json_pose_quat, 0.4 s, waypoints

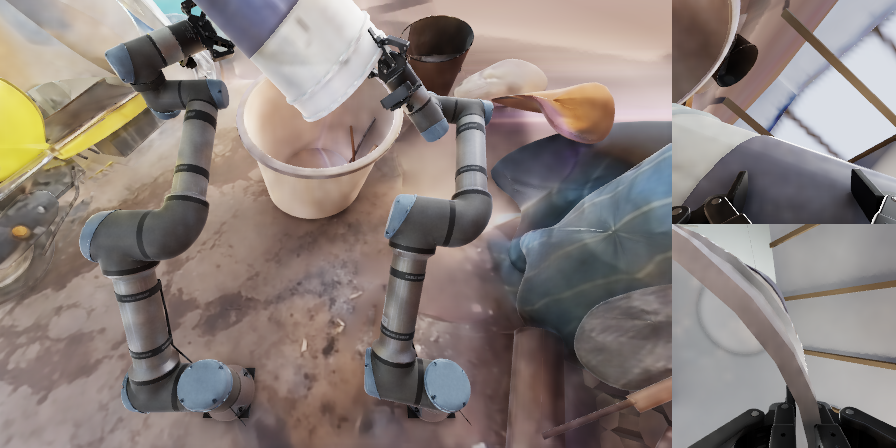R 715 -121 703, 33 64 69, -17 -69 71, 9. L 822 242 701, 66 -75 3, 49 47 74, 88. Camera -88 -49 1058, 56 2 -83, 0 -100 -2
{"right": {"position": [0.715, -0.121, 0.703], "rotation": [0.142, 0.126, 0.371, 0.909], "gripper": 0.009}, "left": {"position": [0.822, 0.242, 0.701], "rotation": [0.719, 0.516, 0.466, -0.007], "gripper": 0.088}}

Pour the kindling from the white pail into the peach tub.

{"right": {"position": [0.715, -0.131, 0.701], "rotation": [0.133, 0.123, 0.359, 0.915], "gripper": 0.000}, "left": {"position": [0.817, 0.236, 0.712], "rotation": [0.715, 0.523, 0.464, 0.003]}}
